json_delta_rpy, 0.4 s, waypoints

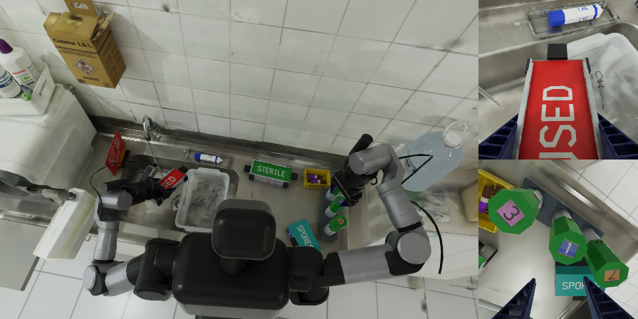R 288 -377 213, -4 2 -100, -87 -49 2, 56. L 374 316 54, 57 -49 -66, -52 -84 17, 80. Camera -109 -14 1239, 47 1 -88, 5 -100 1

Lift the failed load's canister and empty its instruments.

{"right": {"position": {"x": -1.7, "y": -26.3, "z": 5.2}, "rotation": {"roll": -1.4, "pitch": -2.3, "yaw": 17.4}, "grip": 0.58}, "left": {"position": {"x": 4.6, "y": 127.5, "z": -98.7}, "rotation": {"roll": 13.7, "pitch": 5.4, "yaw": 23.0}, "grip": 0.58}}
